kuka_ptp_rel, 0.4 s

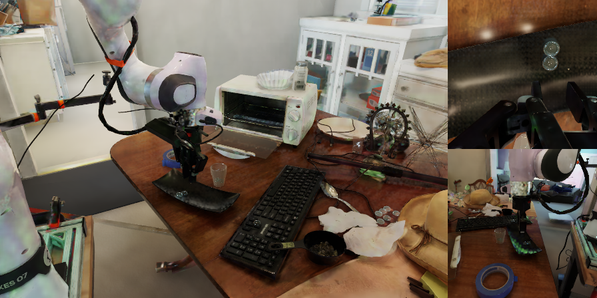R joints 22 10 11 -142 -2 148 11, 378 254 65, -8 -2 -100, -39 92 1, 31. Camera 226 -481 542, 30 84 -46, 94 -34 -1

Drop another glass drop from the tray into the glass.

PTP_REL {A1 0.36, A2 1.32, A3 -0.15, A4 -0.76, A5 -0.53, A6 1.97, A7 1.24}
GRIP(30.9)
